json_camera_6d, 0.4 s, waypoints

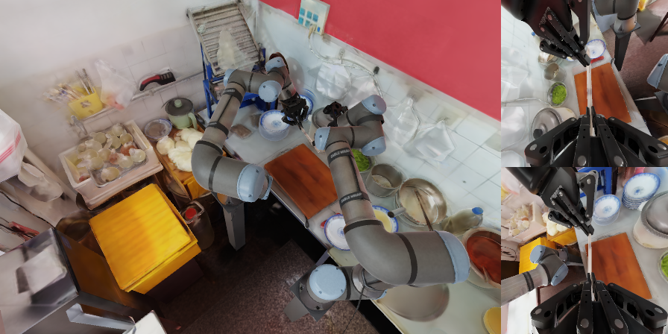R 280 -104 1099, -43 33 84, 86 -11 49, 5. L 229 -185 1166, 44 69 57, -87 49 7, 7. Camera 1207, 0 -57 -82
{"right": {"position": [0.280, -0.104, 1.099], "rotation": [-0.258, -0.937, 0.236, 0.864, -0.114, 0.491], "gripper": 0.005}, "left": {"position": [0.229, -0.185, 1.166], "rotation": [0.228, 0.529, -0.817, -0.869, 0.489, 0.074], "gripper": 0.007}}

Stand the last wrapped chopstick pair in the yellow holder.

{"right": {"position": [0.280, -0.104, 1.099], "rotation": [-0.258, -0.937, 0.235, 0.863, -0.114, 0.492], "gripper": 0.035}, "left": {"position": [0.229, -0.185, 1.166], "rotation": [0.230, 0.529, -0.817, -0.869, 0.489, 0.072], "gripper": 0.000}}
